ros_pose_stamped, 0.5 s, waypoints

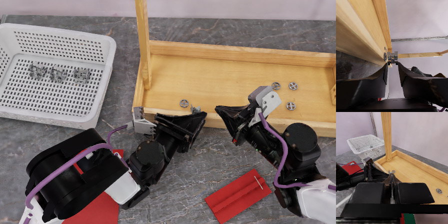R 354 -109 157, 74 68 -1, 68 -74 0, 0. L 370 -65 76, 89 -46 -4, 3 -4 100, 31. Camera -23 -3 841, 47 2 -88, 3 -100 0
right_pose: {position: {x: 0.3540, y: -0.1091, z: 0.1570}, orientation: {x: -0.661, y: -0.259, z: -0.657, w: 0.255}}
right_gripper: {position: 0.0004}
left_pose: {position: {x: 0.3699, y: -0.0654, z: 0.0762}, orientation: {x: 0.621, y: 0.368, z: 0.365, w: 0.588}}
left_gripper: {position: 0.0308}

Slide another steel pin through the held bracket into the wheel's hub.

right_pose: {position: {x: 0.3605, y: -0.1019, z: 0.1553}, orientation: {x: -0.663, y: -0.259, z: -0.654, w: 0.254}}
right_gripper: {position: 0.0000}
left_pose: {position: {x: 0.3709, y: -0.0632, z: 0.0782}, orientation: {x: 0.614, y: 0.372, z: 0.371, w: 0.589}}
left_gripper: {position: 0.0000}
